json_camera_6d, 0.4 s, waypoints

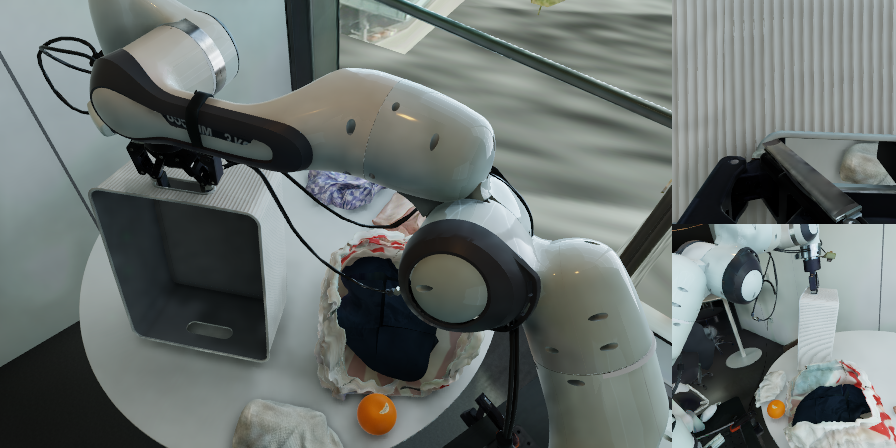R -248 -53 820, 0 65 76, 98 15 -13, 71. Camera 969, 0 -65 -76
{"arm": {"position": [-0.248, -0.053, 0.820], "rotation": [0.201, -0.742, 0.640, 0.980, 0.155, -0.128], "gripper": 0.071}}

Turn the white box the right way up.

{"arm": {"position": [-0.247, -0.053, 0.820], "rotation": [0.631, -0.590, 0.504, 0.776, 0.481, -0.408], "gripper": 0.088}}
